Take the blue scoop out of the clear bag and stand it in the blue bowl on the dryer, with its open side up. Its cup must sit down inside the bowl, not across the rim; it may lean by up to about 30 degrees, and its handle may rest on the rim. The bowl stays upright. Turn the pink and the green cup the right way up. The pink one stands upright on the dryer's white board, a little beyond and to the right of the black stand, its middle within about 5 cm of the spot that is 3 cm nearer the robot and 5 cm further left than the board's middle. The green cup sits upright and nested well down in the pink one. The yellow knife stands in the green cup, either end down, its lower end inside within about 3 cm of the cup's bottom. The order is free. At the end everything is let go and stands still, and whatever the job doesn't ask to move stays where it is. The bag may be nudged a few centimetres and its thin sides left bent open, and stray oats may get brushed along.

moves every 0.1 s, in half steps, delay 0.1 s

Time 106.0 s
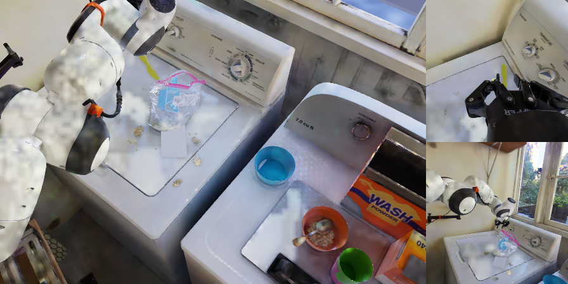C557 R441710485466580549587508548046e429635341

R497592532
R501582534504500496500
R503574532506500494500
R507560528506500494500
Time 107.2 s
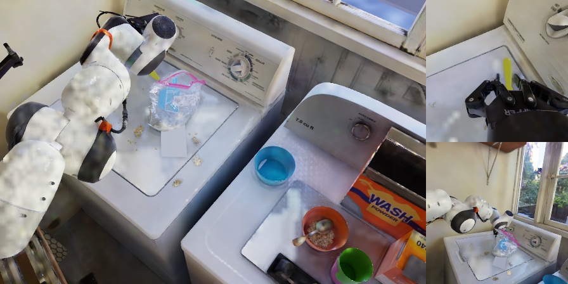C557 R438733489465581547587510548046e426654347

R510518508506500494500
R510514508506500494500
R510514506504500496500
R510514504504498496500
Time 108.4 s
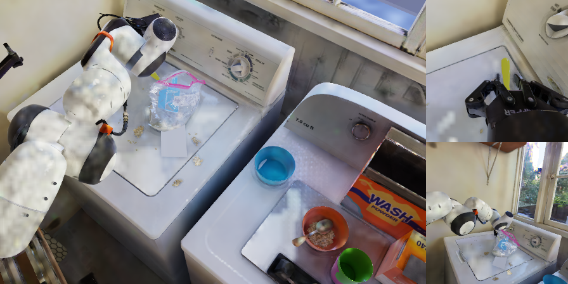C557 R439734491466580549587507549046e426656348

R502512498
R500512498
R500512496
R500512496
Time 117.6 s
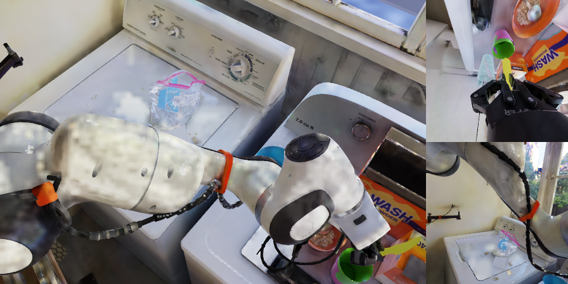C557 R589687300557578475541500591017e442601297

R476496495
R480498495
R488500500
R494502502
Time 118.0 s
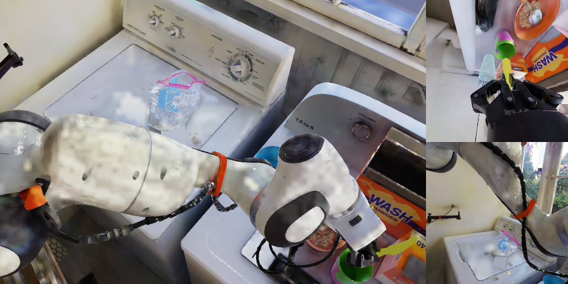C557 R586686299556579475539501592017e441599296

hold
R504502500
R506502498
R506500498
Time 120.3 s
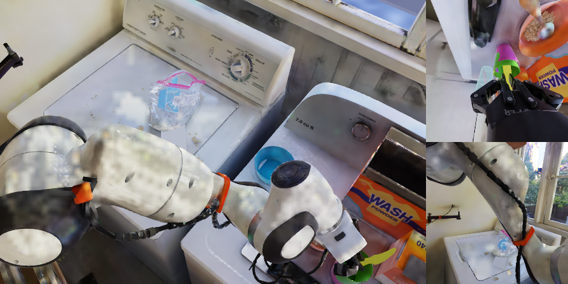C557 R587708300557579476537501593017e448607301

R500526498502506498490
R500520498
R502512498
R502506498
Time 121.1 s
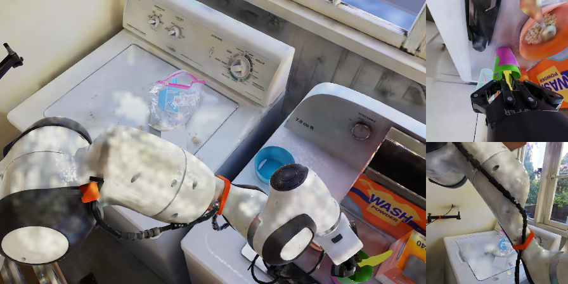C557 R587711300556579476539501592017e449609302

hold
hold
hold
hold
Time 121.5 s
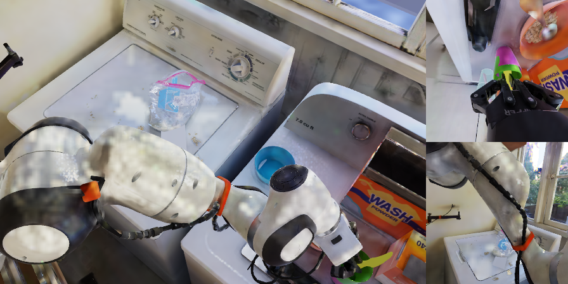C557 R587711299557579475540500592017e449609302

hold
hold
hold
R500500498500500500514
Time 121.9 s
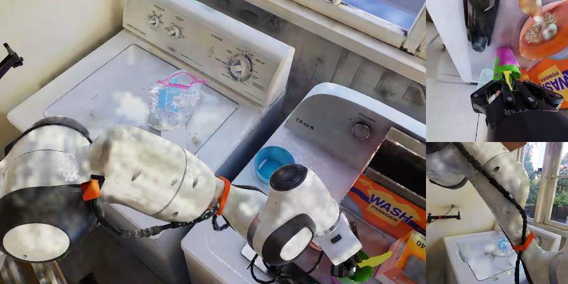C557 R587711300557579475540500592017e449609303

R500500500500500500514
R500500500500498500514
R500500500500498502507
hold
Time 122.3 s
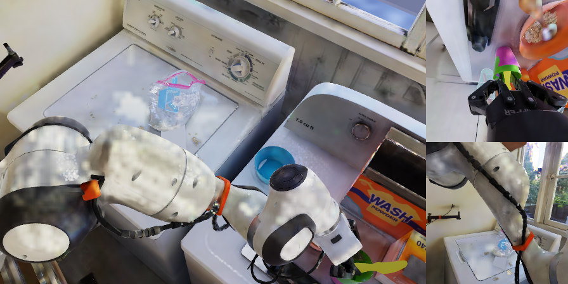C557 R587711300557579475540500592031e449609303

hold
hold
hold
hold
hold
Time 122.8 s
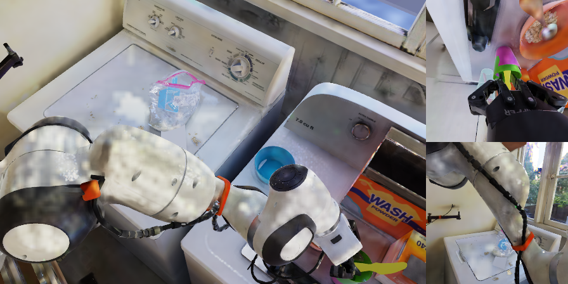C557 R587711299557579475539500592031e449609302

hold
R478462511
R455426521
R445388522500492502469
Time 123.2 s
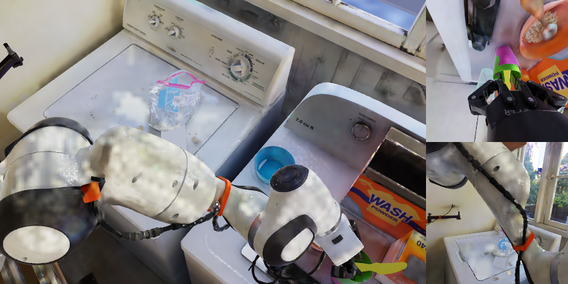C557 R587708301557578476538500592031e447607301

R435364520500486506469
R438398506502488508472
R446442496502494508481
R454484495502498506491
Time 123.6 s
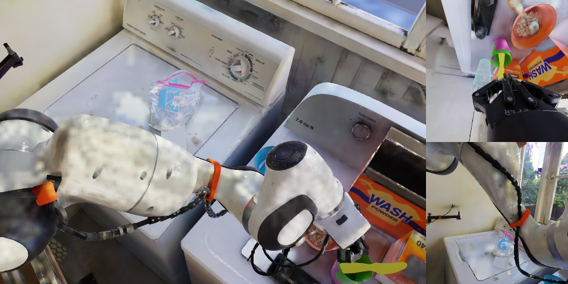C557 R584690303559578479533500595000e441600297

R462510497502498506500
R470518499
R474514501
R480504501
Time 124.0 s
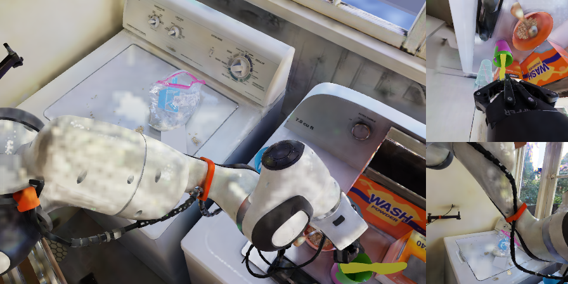C557 R581692303557580480532501595000e438597296

R488496502
R494492502
R498494500
hold
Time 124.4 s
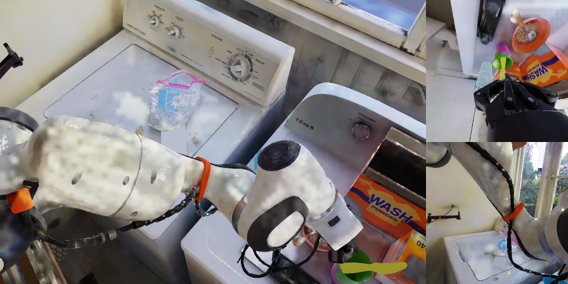C557 R579691303557580481532500595000e437596295

hold
R504502498
R504502498
R504500498
R504500498
R504500498
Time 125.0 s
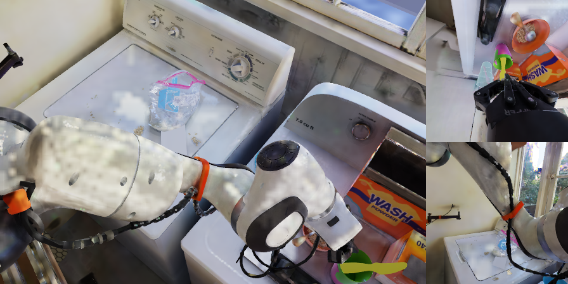C557 R579691303557580481532500595000e437596295

R504502500
R504502500
R504502500
R502506508e504504506
R497512530498492504500e504506508
R490522562496482508500e506508512
R481534601494472514500e508512516
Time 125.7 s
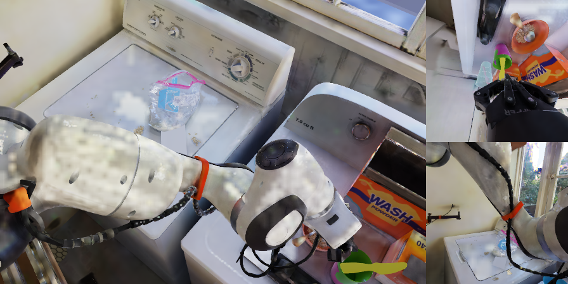C557 R578692306557580481528502596000e437596296

R468546643493462518500e511514520
R453554675493452524500e513518524
R440558698493444528500e515520526
R426558714493438530500e517522527
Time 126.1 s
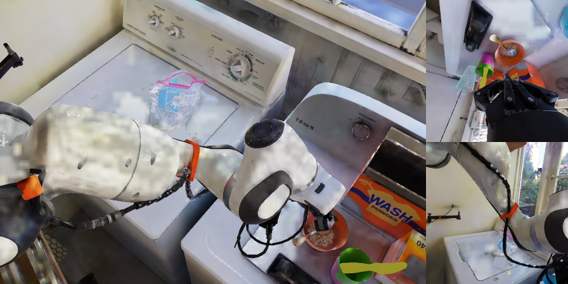C557 R570699331553585492503508600000e437597299

R409554723493432530500e519524527
R393550733495426532500e519526527
R375544734497420532500e517526527
R359534734499418530500e517526527
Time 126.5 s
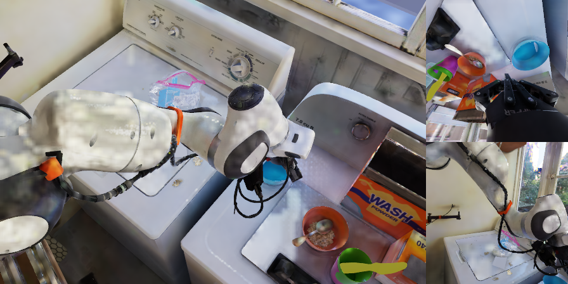C557 R552707367540591507463509592000e437600303

R347524726503418528500e517524525
R340512713507418526500e515524522
R336498697509422526500e515522520
R341486677511426524500e516520516
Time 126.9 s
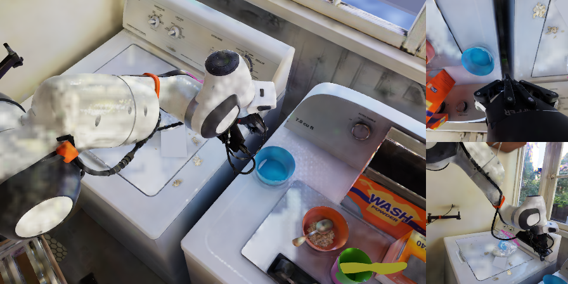C557 R525710401523595523426502567000e437601307

R349478656513432522500e516520514
R364472632513440520500e516518510
R387470607513450518500e516516508
R414472579512462516500e516514504
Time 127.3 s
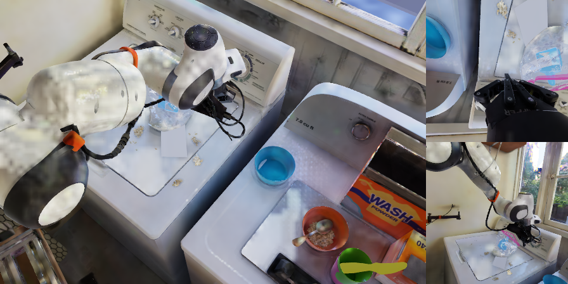C557 R501706423507594532407494537000e437603309

R446478552510474514500e516514502
R475486529506486512500e516512500
R496492516504496510500
R504494508504500510500
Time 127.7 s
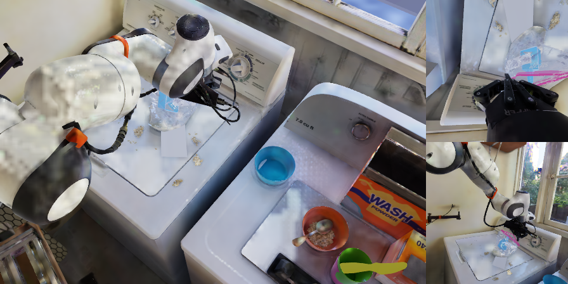C557 R494704429501594535404491526000e437603310

R504494508504502510500
R502492508504502510500
R500492510504502510500
R500492508502500508500
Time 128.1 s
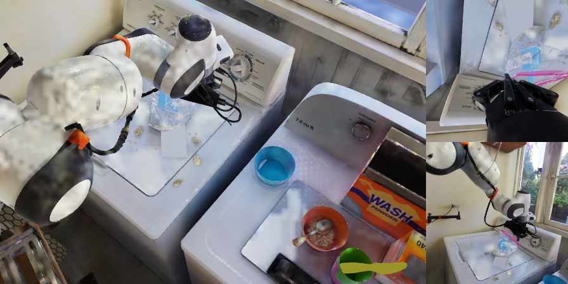C557 R494704429499593536404489526000e438604310

R502496506
hold
hold
hold
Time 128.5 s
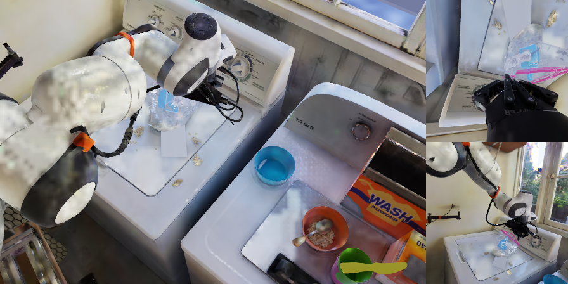C557 R494703430497593537404487526000e439604310

hold
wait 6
R486498510
R471498523500502500500
R457500535
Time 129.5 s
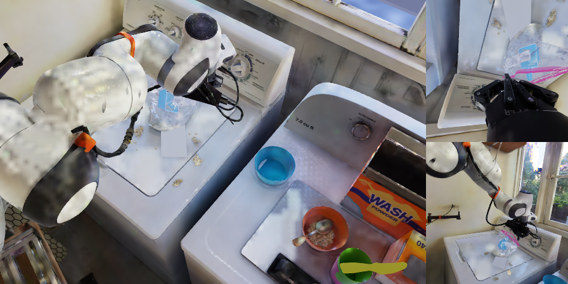C557 R493704431496593537404486525000e438605311

R451500543500506500500
R453500545500508498500
R457500547500510498500
R465502545494508490500
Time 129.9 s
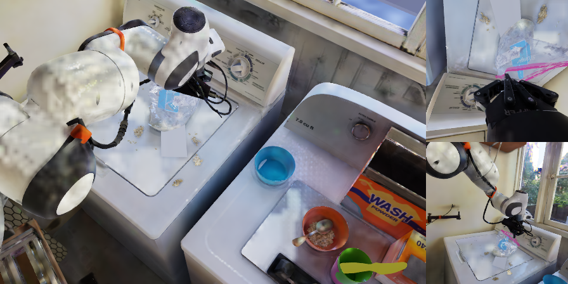C557 R484703437494593537405484526000e436605313

R473502545489508482500
R473502547483506473500
R471502549477506469500
R466504551473506465500
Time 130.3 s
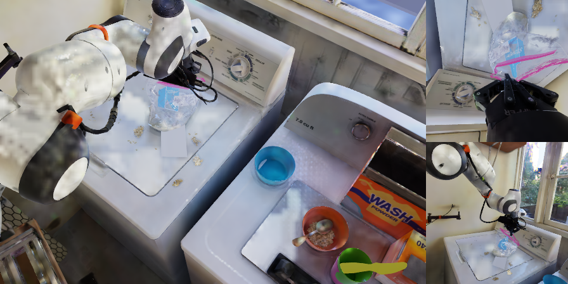C557 R477702443503595530404495527000e431606318

R464506553473506463500
R464512555475506463514
R464518555477506465508
R466526555481506469519
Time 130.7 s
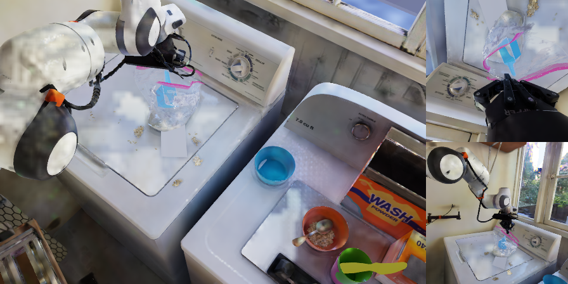C557 R468703449519597516404514526011e424609327

R468532555483506471510
R487526542489504478510
R503516530494504484500
R532506491496504486500
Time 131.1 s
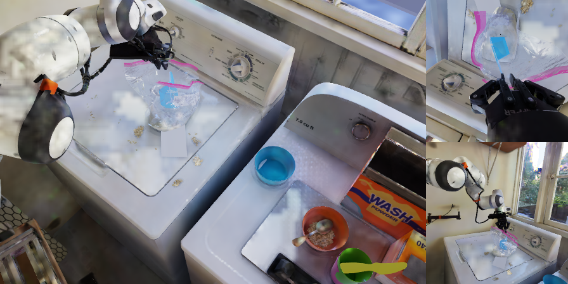C557 R462707454527596509406525524022e420614334

R551498457494506484500
R552496447494504484500
R548496429494504484500
R545494415492502484500
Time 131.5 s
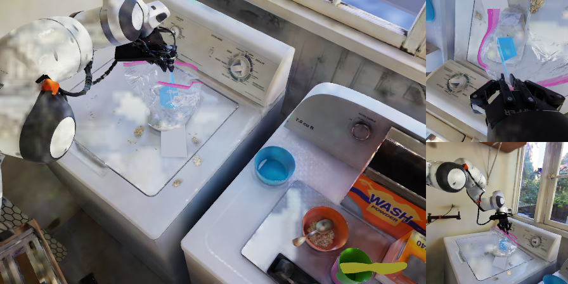C557 R469707450532595505408530524022e420614333

R538492417494502486500
R538492419498502488500
R540494425500500490500
R544498427502500492500
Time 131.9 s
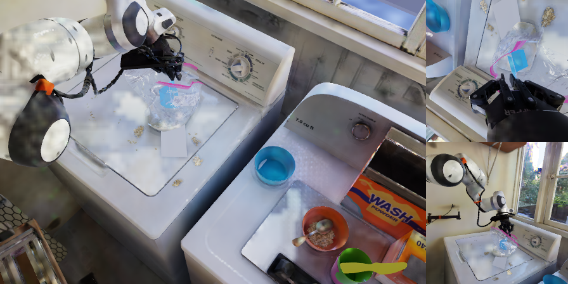C557 R476707440536593501409535524022e421610329

R548500429502500492500
R542500439502498494500
R534498449502496494500
R513494476504496496500
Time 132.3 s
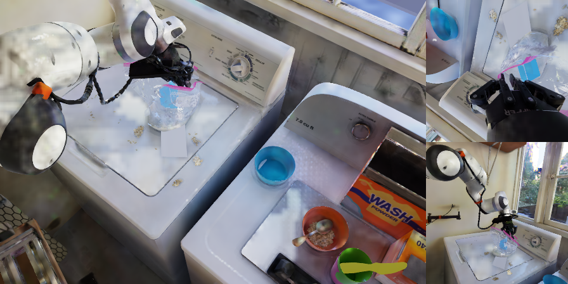C557 R483707432537593500410535526022e422607326

R496492502506496498500
R479490535508494500500
R468490555508494502500
R466490567510496504500
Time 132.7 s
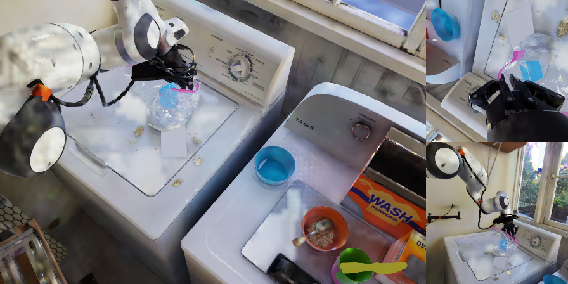C557 R483706433537593502410535525022e422606325

R474496557508498504500
R480502551504498504500
R487506546
R487506544502500504500
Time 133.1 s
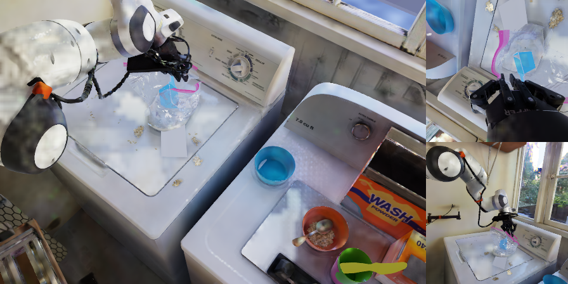C557 R479704440535594505409533526022e422608327

R487506542
R487506538504500502500
R487506534
R487506532502498502500
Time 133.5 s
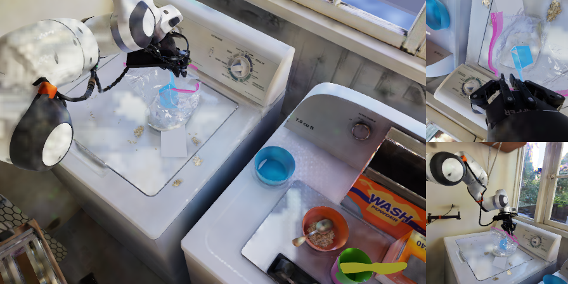C557 R478704444534594506409531526022e422611329

R487504530
R487504530502500504500
R491506524
R493506518
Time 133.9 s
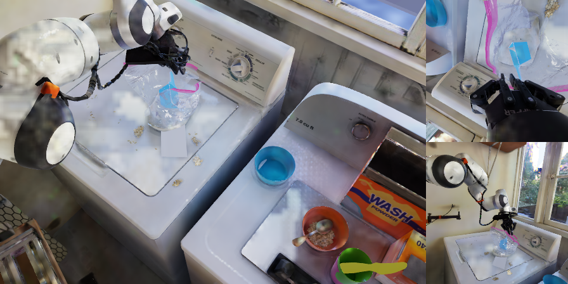C557 R477704447533594507408530526022e422612330

R496508514
R494506512
R494506510
R494506510
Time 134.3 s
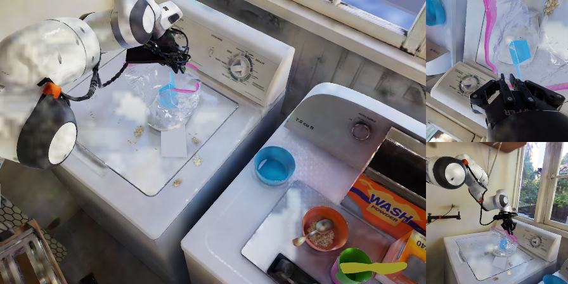C557 R477704447533594507408530527022e422613331

R494506508
R496504506
R498502502
hold
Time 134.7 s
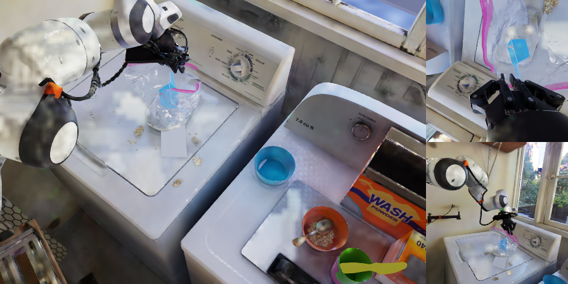C557 R476705448532594507408529526022e422614332

hold
hold
R484502504498484502500
R466506509494470504500
R452510515494458508500
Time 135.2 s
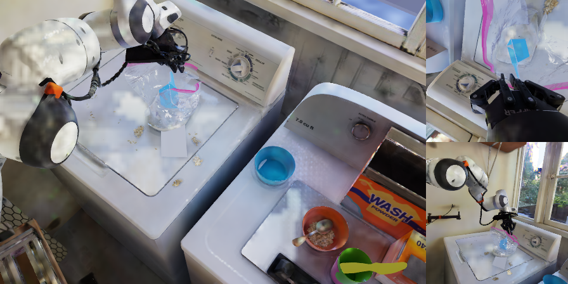C557 R475705449531595508407529520022e422614332

R443514516494452510500
R458522513494460508500
R474530507496468506500
R492540506500482504509
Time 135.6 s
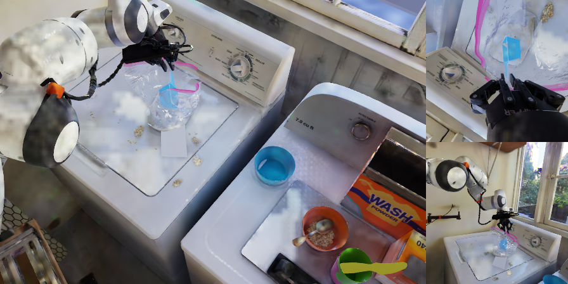C557 R467707452526596509403526499022e423615333

R504548506502490504509
R510548506504494502507
R512544508
R512534510
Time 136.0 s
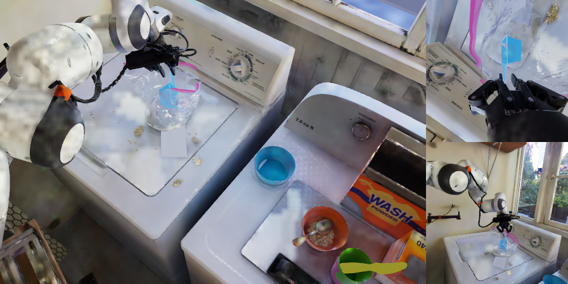C557 R467714452524597509403524495031e424617334

R508522510
R508516512
R510514512
R510516512
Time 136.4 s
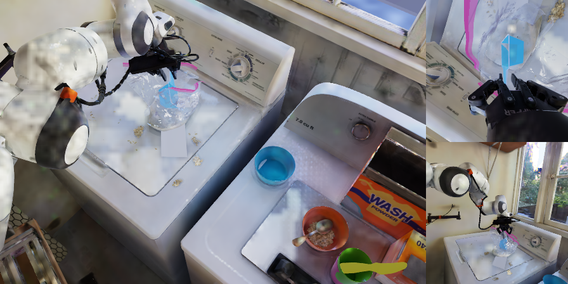C557 R468717452523597509403524494031e425619334

R510520512
R510524514
R510518514
R510512512
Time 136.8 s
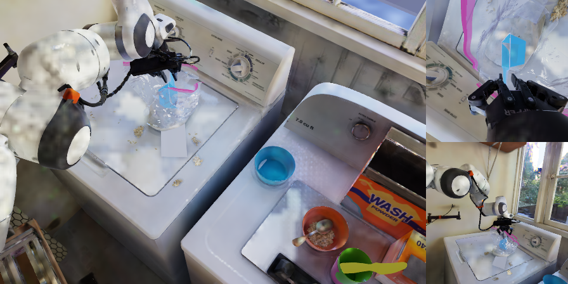C557 R468719452523597509403523494031e425620335

R510506512506500496500
R510500510506500496500
R510498510506500496500
R510498510504500496500
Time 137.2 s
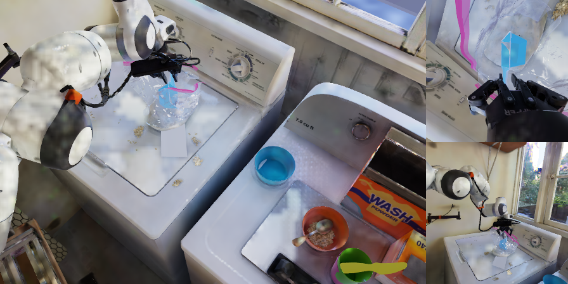C557 R468720452522597510403523494031e425620335

R510500506
R508502504
R506502502
R504502500
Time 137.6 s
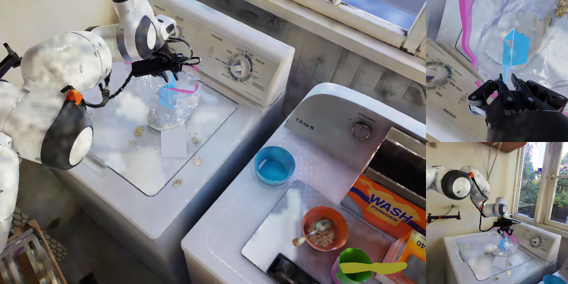C557 R469720453523597511403524494031e426621335

hold
hold
hold
R500500500500500500468
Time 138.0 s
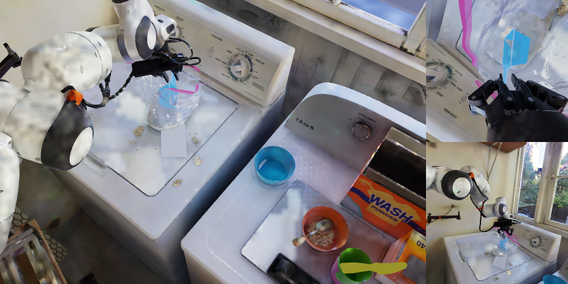C557 R469720453524596511403525495031e426621335

R500500500500500500468
R500500500500500500472
R500502500500500500481
R500502498500500500490
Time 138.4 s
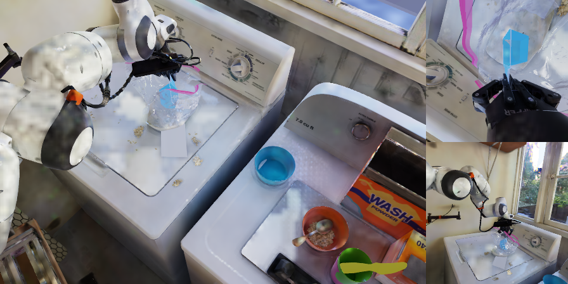C557 R469720453524596511403525495006e426621335

R500500498500500500494
R500500498500500500494
R500500498500500500494
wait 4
R506454500
R514410502
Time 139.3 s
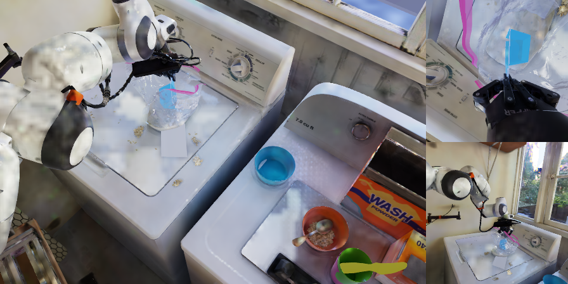C557 R470720454524596511403525495005e426620335

R520366503
R518338497
R506328494500490500495
R498330494504482496494
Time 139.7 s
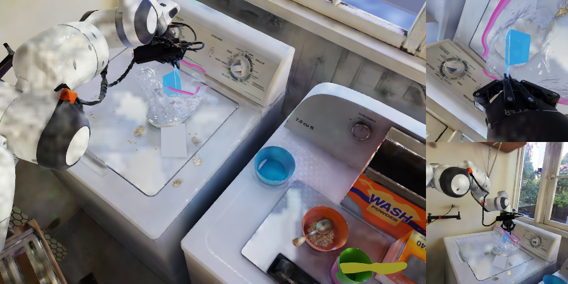C557 R475700456528595513404529497005e425617333

R488338490508472490494
R484344484510466486495
R483394477506472490495
R483442471502480494494
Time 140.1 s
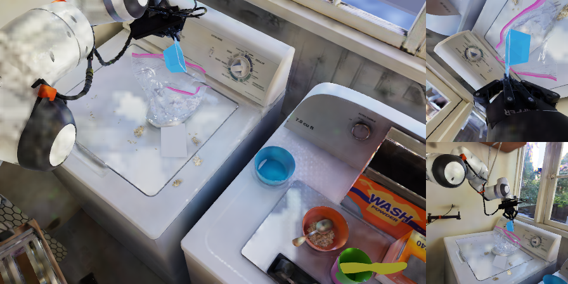C557 R476676458532592524407536488005e423610328

R483482471498488498495
R485502478496490500494
R487504482496492500494
R486498484498492500494
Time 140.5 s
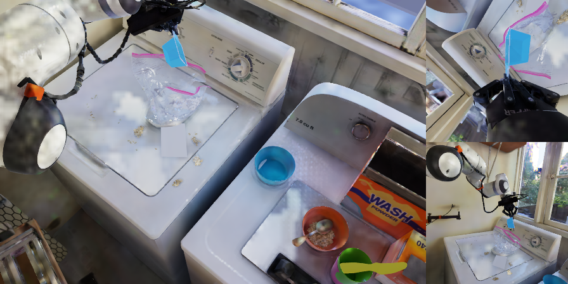C557 R475675457532591525408537485005e422606325

R490492486
R492490486
R496492490
R498496496
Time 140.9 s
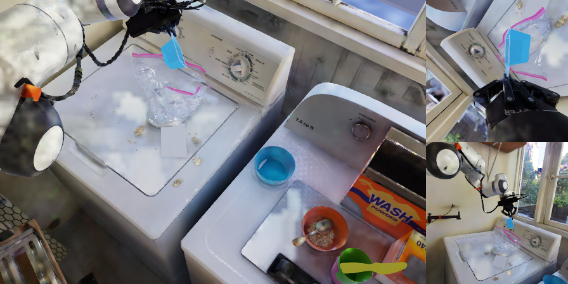C557 R474674455532591525409537482005e421604323

hold
R502504504
R502504506
R502502506
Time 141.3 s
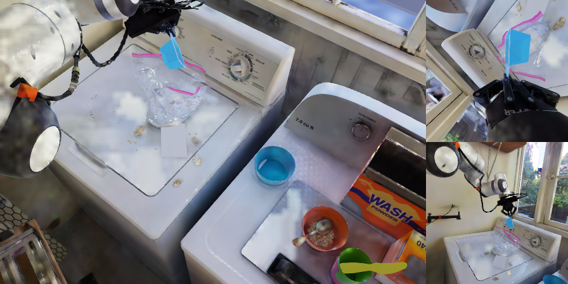C557 R474674454532591525409537482005e421603322

R502502506
R502502506
R502502506
R502502506
R502502506
R512504504e506508506
R538512501502500496495e516510504
R580520496502498488495e530514501
R626532488505494480495e548520493
R663546475507490474494e566524486
